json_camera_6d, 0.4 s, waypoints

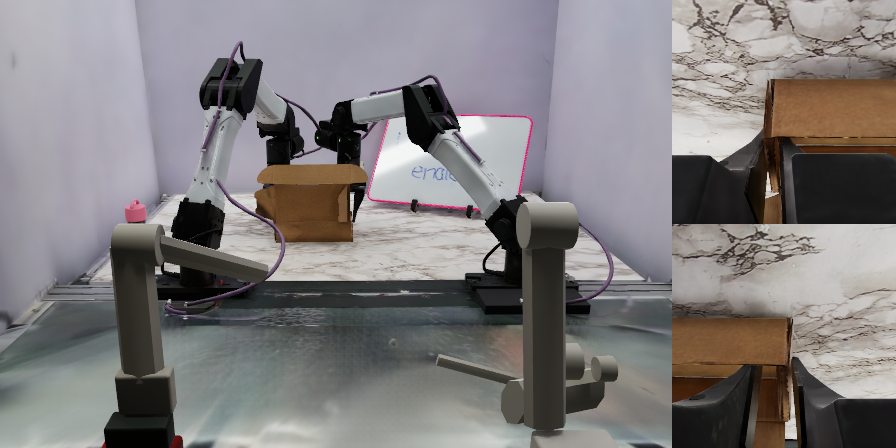R 29 -23 1501, -1 92 40, 100 3 -2, 24. L -139 -7 1492, 0 95 32, 100 1 -2, 8. Camera 461, 0 -96 -29
{"right": {"position": [0.029, -0.023, 1.501], "rotation": [0.032, -0.396, 0.918, 0.999, 0.026, -0.024], "gripper": 0.024}, "left": {"position": [-0.139, -0.007, 1.492], "rotation": [0.024, -0.319, 0.947, 1.000, 0.006, -0.023], "gripper": 0.008}}

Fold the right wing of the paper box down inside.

{"right": {"position": [0.018, -0.076, 1.467], "rotation": [0.046, -0.427, 0.903, 0.993, 0.118, 0.006], "gripper": 0.024}, "left": {"position": [-0.139, -0.004, 1.492], "rotation": [0.024, -0.321, 0.947, 1.000, 0.007, -0.023], "gripper": 0.000}}
